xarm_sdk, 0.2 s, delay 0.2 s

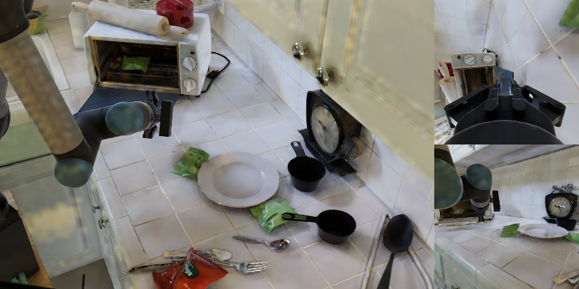R 515 -104 79, 74 41 -53, -47 -25 -85, 22. Camera -287 -983 903, 60 50 -62, 63 -78 -1
arm.set_servo_cartesian([515.3, -103.7, 79.5, -122.0, 0.4, -61.1])
arm.set_gripper_position(221)

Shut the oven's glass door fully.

arm.set_servo_cartesian([515.8, -103.2, 67.4, -122.1, 0.3, -61.1])
